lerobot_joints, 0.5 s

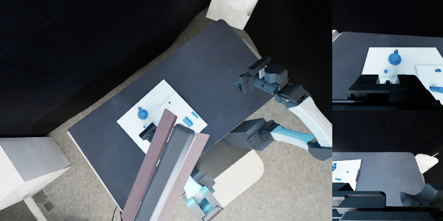R joints -1 72 71 -42 1 0, 332 -256 231, 74 -2 -67, -2 -100 0, 74. L joints 0 96 50 6 -4 -3, 421 260 57, 77 8 -64, 9 -100 -1, 9. Camera 355 200 1075, 10 -8 -99, -62 -78 0
{"right_j1.pos": -0.8, "right_j2.pos": 71.6, "right_j3.pos": 71.5, "right_j4.pos": -42.3, "right_j5.pos": 0.6, "right_j6.pos": 0.3, "right_grip.pos": 100, "left_j1.pos": 0.0, "left_j2.pos": 96.3, "left_j3.pos": 50.4, "left_j4.pos": 5.9, "left_j5.pos": -4.3, "left_j6.pos": -3.0, "left_grip.pos": 12}

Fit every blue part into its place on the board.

{"right_j1.pos": -0.8, "right_j2.pos": 71.6, "right_j3.pos": 71.5, "right_j4.pos": -42.3, "right_j5.pos": 0.6, "right_j6.pos": 0.3, "right_grip.pos": 100, "left_j1.pos": 0.2, "left_j2.pos": 96.3, "left_j3.pos": 48.2, "left_j4.pos": 7.5, "left_j5.pos": -2.9, "left_j6.pos": -2.9, "left_grip.pos": 0}
